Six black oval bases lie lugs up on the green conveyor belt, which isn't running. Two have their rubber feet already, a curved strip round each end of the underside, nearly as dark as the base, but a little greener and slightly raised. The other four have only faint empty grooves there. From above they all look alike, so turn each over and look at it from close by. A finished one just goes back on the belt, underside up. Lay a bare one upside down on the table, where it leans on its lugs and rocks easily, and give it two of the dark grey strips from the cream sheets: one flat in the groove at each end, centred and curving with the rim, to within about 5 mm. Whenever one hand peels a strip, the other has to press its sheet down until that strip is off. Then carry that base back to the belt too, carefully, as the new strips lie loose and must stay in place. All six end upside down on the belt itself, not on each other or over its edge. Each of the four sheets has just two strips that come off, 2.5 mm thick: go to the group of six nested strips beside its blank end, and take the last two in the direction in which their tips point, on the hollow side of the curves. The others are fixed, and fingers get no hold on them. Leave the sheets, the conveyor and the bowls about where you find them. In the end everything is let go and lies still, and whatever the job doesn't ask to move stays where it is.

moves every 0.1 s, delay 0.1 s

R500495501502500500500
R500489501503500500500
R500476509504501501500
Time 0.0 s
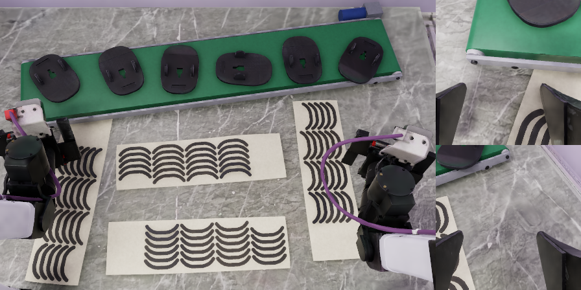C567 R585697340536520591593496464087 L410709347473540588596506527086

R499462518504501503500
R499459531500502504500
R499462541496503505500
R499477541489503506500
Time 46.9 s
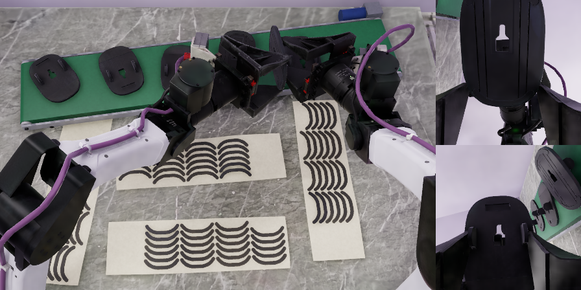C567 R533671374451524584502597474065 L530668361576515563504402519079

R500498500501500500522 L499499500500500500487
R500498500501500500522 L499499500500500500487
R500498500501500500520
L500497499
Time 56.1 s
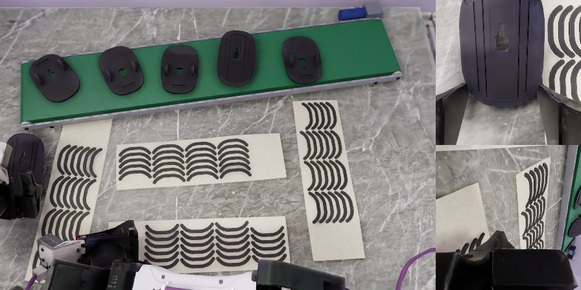C567 R458705299474567570505429570000 L402710321508558581599502489079

L503514495494500497490
L503513495494500497490
L503512495495500497490
L502511494494500497508
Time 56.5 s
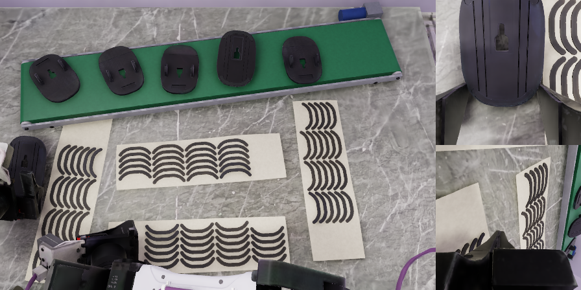C567 R458705299474567570505429570000 L403713321509560579599500488079

L503511494494500497500
L504511493494500497514
L504510493494500497507
R499500498500497500500 L503510493494500497506
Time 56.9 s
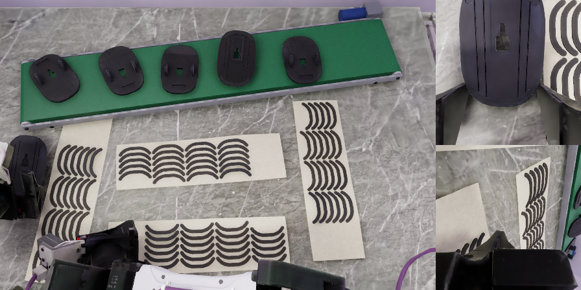C567 R458705299474567570505429570000 L403713321510560579599500488082

R498501497499495499500 L502510492494499497500
R497504494499490498500 L502507493495499498500
R496507491498485497500 L502504494496500498500
R497511489498483496500 L501496497499500500500
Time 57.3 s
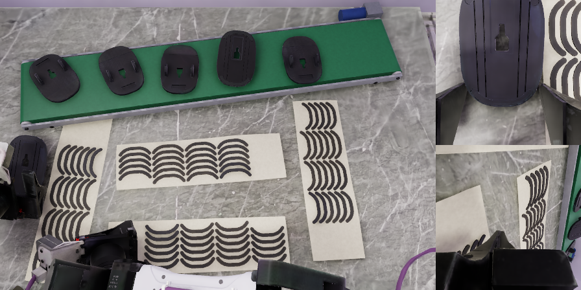C567 R457706299473567569503429570000 L403713321510560579599500488085

R495510488498482496500 L499488499503500502500
R494511490498485497500 L497475503506499504500
R496513492499489497500 L495463508511500507500
R499513494499492497500 L495454508510500507500
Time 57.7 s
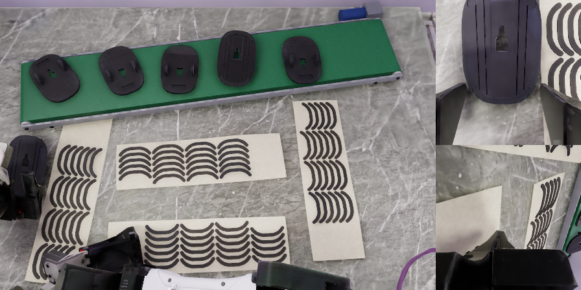C567 R457710296468570563490431572000 L403709321509558581599502488085

R501514495499495497500 L494449508509500506500
R503514495499496496500 L495456507506500504500
R504516495499497496500 L501458505503502505500
R506520494499497495500 L509461501499504504500
